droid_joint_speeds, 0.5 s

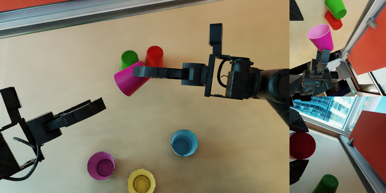R joints -12 -39 15 -114 -112 44 -15, 452 -13 181, 40 87 -30, 28 -42 -86, 61. L joints 10 62 1 -124 116 42 -5, 378 96 213, 34 -91 -25, -36 -37 86, 107. Camera 159 38 771, 35 -7 -93, -21 -98 0

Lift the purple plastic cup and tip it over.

[-0.46, 0.03, 0.33, 0.08, 0.35, 0.31, -0.10, 0.53, 0.40, 0.12, 0.59, -0.27, -0.53, 0.32, -0.25, 0.00]
